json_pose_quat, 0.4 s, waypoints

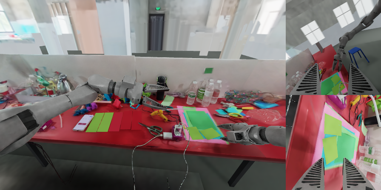R 537 -445 68, 71 9 -70, 70 10 71, 58. L 507 -77 329, -14 -98 -16, -85 20 -48, 92. Base. Camera 43 26 612, 87 1 -50, 0 -100 -1
{"right": {"position": [0.537, -0.445, 0.068], "rotation": [0.255, 0.606, 0.696, 0.289], "gripper": 0.058}, "left": {"position": [0.507, -0.077, 0.329], "rotation": [0.365, 0.338, -0.684, 0.534], "gripper": 0.092}, "base": [0.000, 0.000, 0.000]}

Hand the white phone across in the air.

{"right": {"position": [0.530, -0.445, 0.088], "rotation": [0.257, 0.604, 0.697, 0.288], "gripper": 0.105}, "left": {"position": [0.506, -0.077, 0.329], "rotation": [0.365, 0.338, -0.684, 0.533], "gripper": 0.093}}
